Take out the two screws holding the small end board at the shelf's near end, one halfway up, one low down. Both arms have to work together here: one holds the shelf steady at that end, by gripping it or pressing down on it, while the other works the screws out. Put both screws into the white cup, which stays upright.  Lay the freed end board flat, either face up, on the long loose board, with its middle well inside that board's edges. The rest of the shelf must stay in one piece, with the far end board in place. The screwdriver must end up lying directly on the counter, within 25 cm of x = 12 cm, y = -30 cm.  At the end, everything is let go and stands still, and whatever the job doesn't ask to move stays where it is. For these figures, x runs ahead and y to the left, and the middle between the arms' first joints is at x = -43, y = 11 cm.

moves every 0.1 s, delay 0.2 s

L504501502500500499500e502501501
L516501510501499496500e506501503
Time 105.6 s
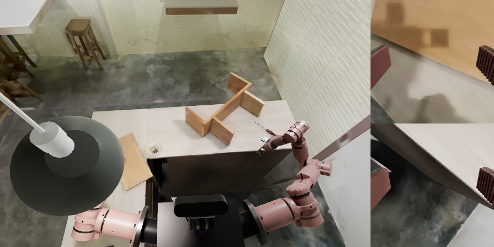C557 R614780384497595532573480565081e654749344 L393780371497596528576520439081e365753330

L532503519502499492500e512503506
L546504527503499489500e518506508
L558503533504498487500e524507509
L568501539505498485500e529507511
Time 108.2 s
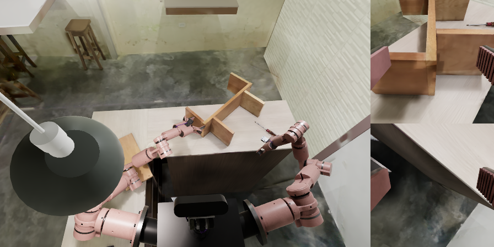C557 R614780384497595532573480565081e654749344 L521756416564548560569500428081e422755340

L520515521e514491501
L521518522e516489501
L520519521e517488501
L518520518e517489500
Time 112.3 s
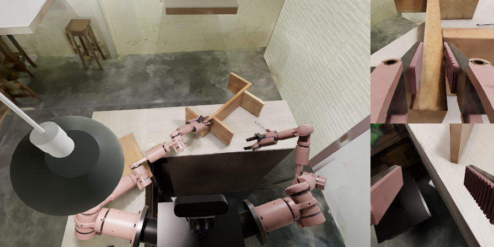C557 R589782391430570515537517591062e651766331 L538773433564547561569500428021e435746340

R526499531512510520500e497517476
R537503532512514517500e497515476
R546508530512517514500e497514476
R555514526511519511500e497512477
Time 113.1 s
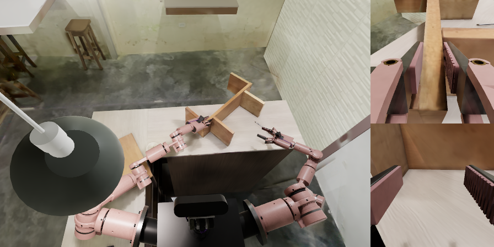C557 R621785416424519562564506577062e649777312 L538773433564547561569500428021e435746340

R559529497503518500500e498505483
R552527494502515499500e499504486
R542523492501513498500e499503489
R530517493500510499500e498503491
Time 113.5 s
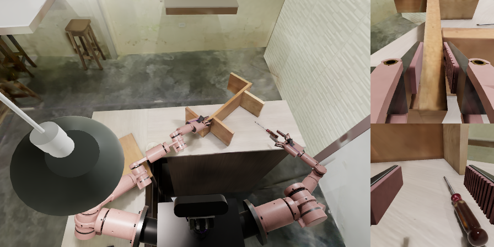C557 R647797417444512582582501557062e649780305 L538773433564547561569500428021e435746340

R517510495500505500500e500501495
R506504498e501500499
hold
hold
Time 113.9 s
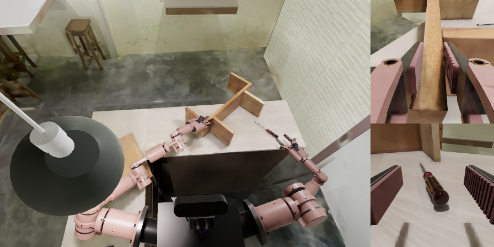C557 R658802415454512588589500546062e648781302 L538773433564547561569500428021e435746340

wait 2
R499503504e499500503
R497511514e497499514
R493519524500501500500e494497525
R489521528e491496529
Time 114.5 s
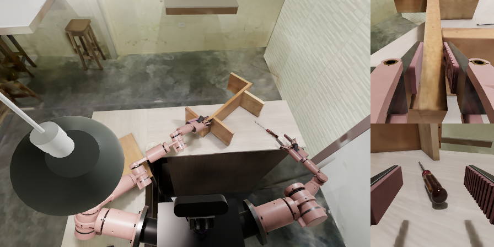C557 R659804417454512588589500546062e648781303 L538773433564547561569500428021e435746340

R487519525e492495527
R490512517e494497517
R495504507e496500505
Re497502499
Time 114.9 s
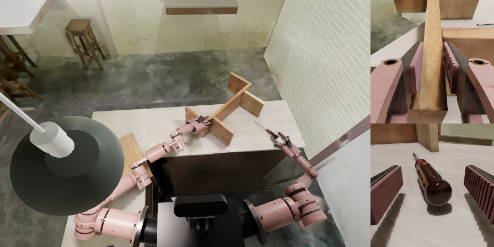C557 R654813426455512589589500545062e646778314 L538773433564547561569500428021e435746340

hold
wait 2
R500501500500501500495
R500500500500501500495
R500500500500500500493
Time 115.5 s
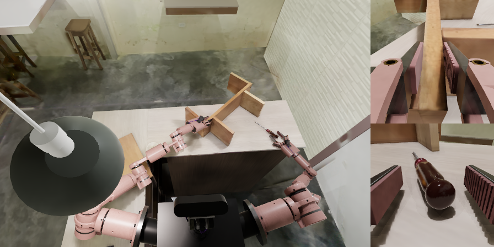C557 R654813428455512589589499545061e646778316 L538773433564547561569500428021e435746340

R500500500500500500493
R500500500500500500493
R500500500500500500493
R500500500499500500493
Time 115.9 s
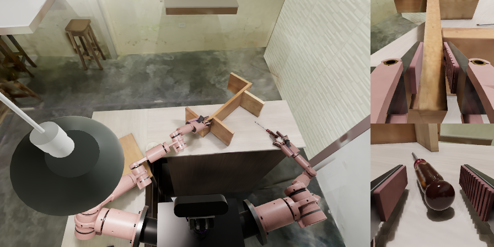C557 R654813428456512589589500545052e645778315 L538773433564547561569500428021e435746340

R500500500500500500493
R500501500500500500493
R500500500500500500493
R500499500500500500493
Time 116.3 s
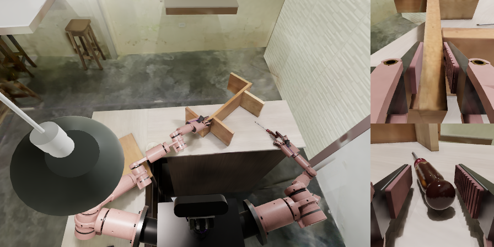C557 R654813428456513589589500545043e645778315 L538773433564547561569500428021e435746340

R500500500500500500493
R500500500500500500493
R500500500500500500493
R500500500500500500493
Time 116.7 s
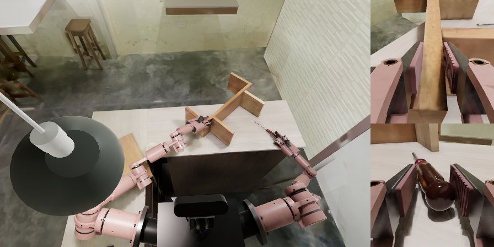C557 R654813428456512589589500545033e645778315 L538773433564547561569500428021e435746340

R500500500500500500493
R500500500500500500493
R500500500500500500493
R500500500500500500493
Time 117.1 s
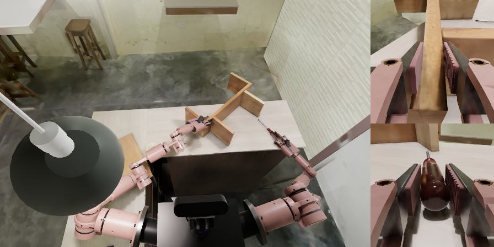C557 R654813428456512589589500545024e645778315 L538773433564547561569500428021e435746340

R500500500500500500493
R500500500500500500495
R500500500500500500495
R500500500500500500507
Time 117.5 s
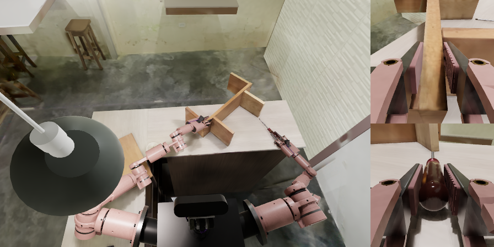C557 R654813428456512589589500545022e645778315 L538773433564547561569500428021e435746340

hold
hold
hold
R489496493500497502500e499503494
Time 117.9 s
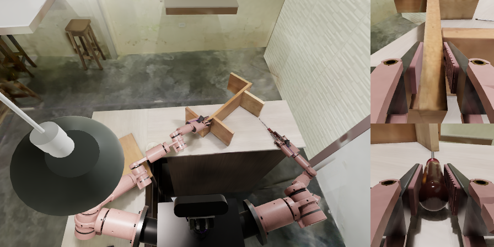C557 R654813428456512589589500545022e645779314 L538773433564547561569500428021e435746340

R459487474501488508500e496508482
R426477447502478515500e493512469
R409470423500471519500e490514460
R410468410498468519500e489512458
R427470414497472515500e490508463
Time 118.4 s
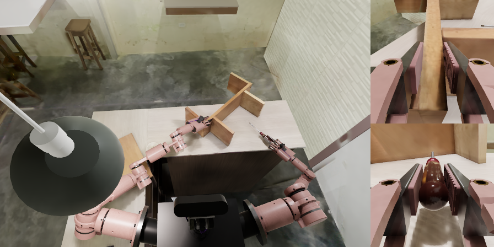C557 R631805411434502575575513565022e643782306 L538773433564547561569500428021e435746340

R456481442498482509500e493505475
R484493477499493503500e498501491
R498499496
hold
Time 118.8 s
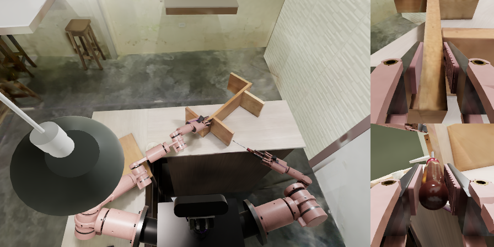C557 R606795382413490549545527585022e640785293 L538773433564547561569500428021e435746340

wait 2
R494505501499501500500e495502498
R477516503494502500500e483506492
R456527506489503500500e468509485
R441532509487505500500e455509481
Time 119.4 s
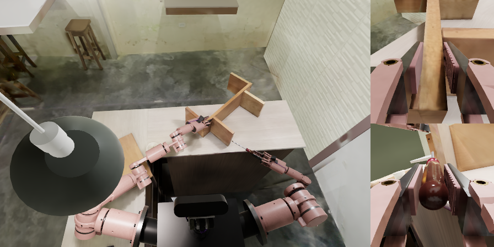C557 R603796382414491550546529584022e637786291 L538773433564547561569500428021e435746340

R434528512487507500500e446507478
R435517514488509500500e442502478
R443505517491511500500e442498480
R456496519494512500500e448494484
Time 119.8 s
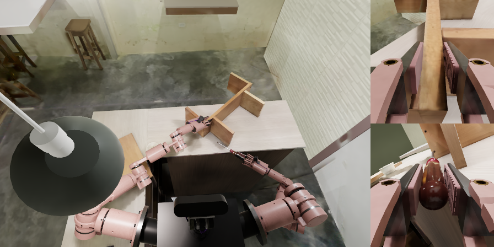C557 R579809386419503558554543572022e619789283 L538773433564547561569500428021e435746340

R471490517496510500500e459493489
R485491511498506500500e475495494
R495496504e491498498
R499499500
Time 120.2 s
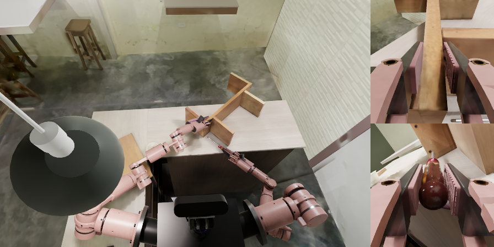C557 R562807393428509569564549559022e600787277 L538773433564547561569500428021e435746340

hold
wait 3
R500500500485502516490
R500500500470503532490
R500500500467503535490
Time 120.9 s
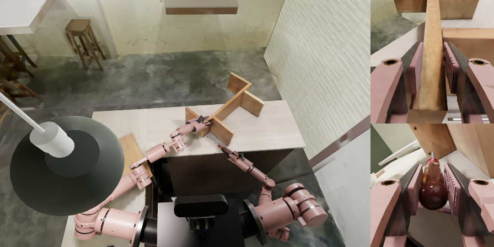C557 R562807394429510570562555555022e598787276 L538773433564547561569500428021e435746340

R500499501468504534490
R500500501468504534490
R500500500467503535490
R500500500467503535490
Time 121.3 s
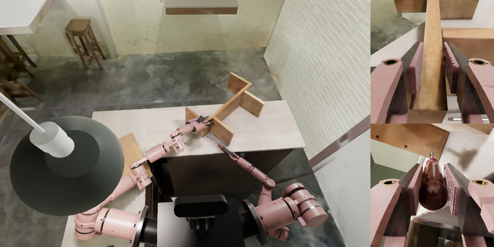C557 R562807394429508569523597512022e597787278 L538773433564547561569500428021e435746340

R500500500468503534490
R500499500468504535490
R500499501467504535490
R500500501467503535490
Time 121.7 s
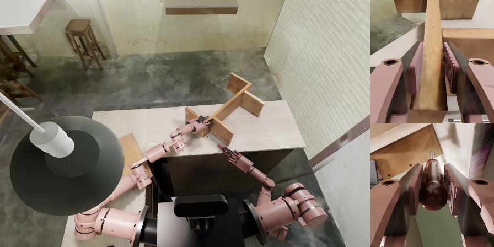C557 R562807393428506569470587461021e596787279 L538773433564547561569500428021e435746340

R500500500468503535490
R500500500468504534490
R500500500467504535490
R500500500467503535490
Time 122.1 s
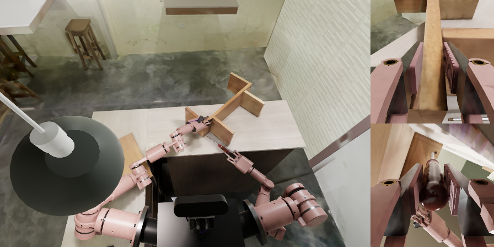C557 R562807394429504571434530432021e593786280 L538773433564547561569500428021e435746340

R500500500468503534490
R500500500468503534490
R500500500467504535490e500499495
R500499501467504535490e501499494
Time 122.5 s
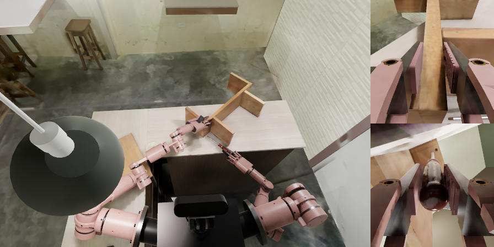C557 R562807394431504572434456439021e590785279 L538773433564547561569500428021e435746340

R500500499468503534490
R500500500468503534490
R500500500467503535490
R500500500482502519490
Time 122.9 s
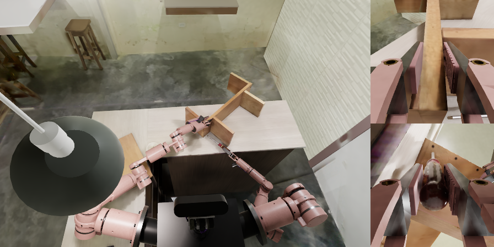C557 R562807394432505573470407479021e589785278 L538773433564547561569500428021e435746340

R500500500497501503490
hold
hold
hold
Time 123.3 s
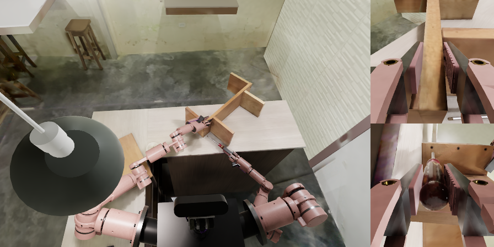C557 R562807394432506573493400502021e588784278 L538773433564547561569500428021e435746340

hold
R496501501e496499502
R488503503e488496506
R486503503e486495506
R493500502e493498503
hold
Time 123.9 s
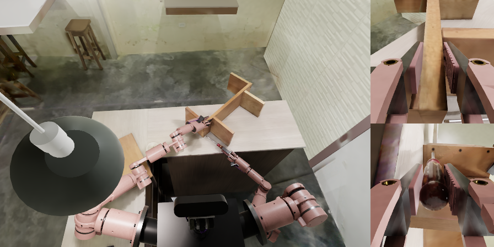C557 R559808394433507574493400503021e586783279 L538773433564547561569500428021e435746340

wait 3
R499500500e499500501
R497500502e496499503
R497499502e495498503
R498499501e497499502
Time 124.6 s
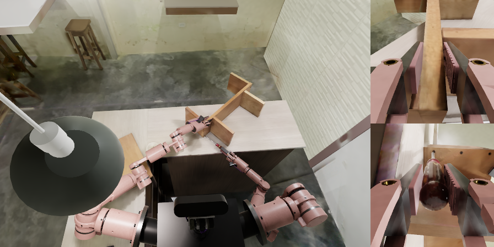C557 R558808395433507574493400503021e584783280 L538773433564547561569500428021e435746340

hold
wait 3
Re499500501
Re498499501
R499500500e498499501
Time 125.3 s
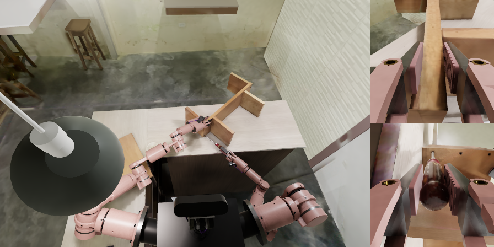C557 R557808395433507574493400502021e583782281 L538773433564547561569500428021e435746340

Re498499501
hold
hold
hold
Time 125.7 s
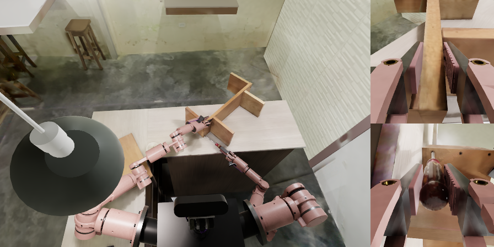C557 R557808395433507574493400502021e582782281 L538773433564547561569500428021e435746340

hold
Re499500501
R499500500e498499501
Re498499501
Re499500501
hold
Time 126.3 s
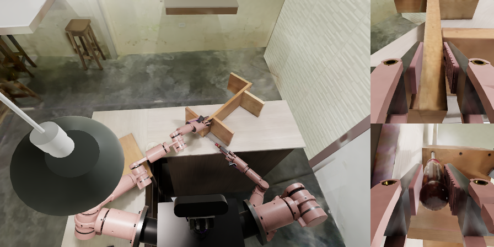C557 R556808395433507574493400502021e581782281 L538773433564547561569500428021e435746340

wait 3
R499500501e499500501
R497501503e497499503
R497500503e497499504
R499499502e498499502
hold
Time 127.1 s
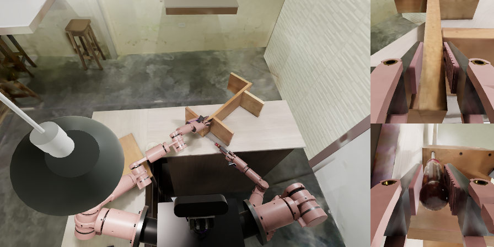C557 R556808396433507574493400502021e581782282 L537773433564547561569500428021e435746340

hold
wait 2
R499500500516498483490
R499500500532497465490
R499500500535497462490
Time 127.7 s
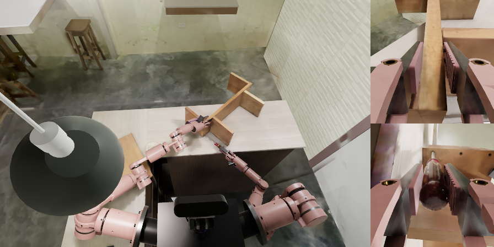C557 R556808396433506574487401497021e581782282 L537773434563547561569500428021e435746340

R500501500535496462490e518506492
R500501499535496462490e520507492
R500501498535496462490
R501500499535496462490
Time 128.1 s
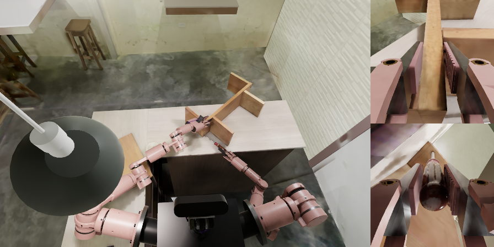C557 R555807396432505573440440448022e585783280 L537773434563547562569500428021e435746340

R501500500535496462490
R501500499535497462490
R501500499536497461490
R500501499535496462490e512503496
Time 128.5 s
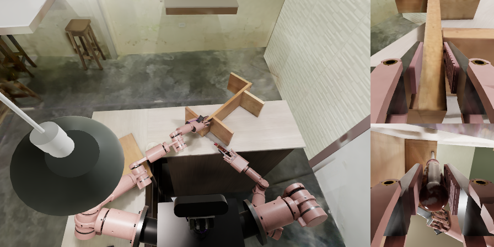C557 R555807396430504572430517431022e590785279 L537773434563547562569500428021e435746340

R500500499535496462490e512503497
R500501499535496461490
R501501499535497462490
R501500499536496462490
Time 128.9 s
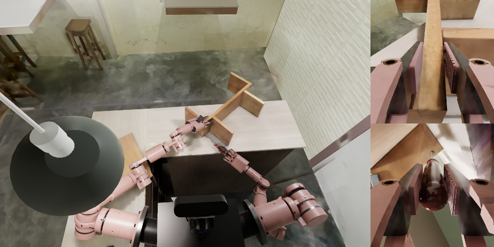C557 R556808396430505571465584458021e594786278 L537773434563547562569500428021e435746340

R500500499535496462490
R501500499535497462490
R501500499535497462490
R500500499535496462490
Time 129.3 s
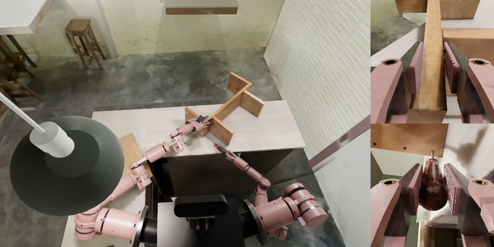C557 R556808395429507570522597513021e596786277 L537773434563547562569500428021e435746340

R500500500535496462490
R501500500535497462490
R501500499535497462490
R500500499535496462490
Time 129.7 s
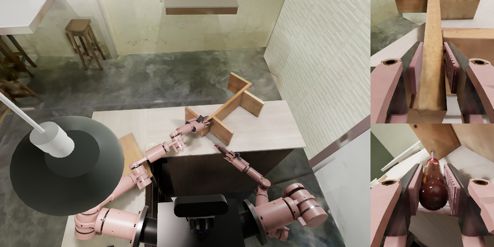C557 R556808395430509571566547559021e596786276 L537773434563547562569500428021e435746340

R500500500536496461490
R500500500536497462490
R500500500535497462490
R499500500518498480490
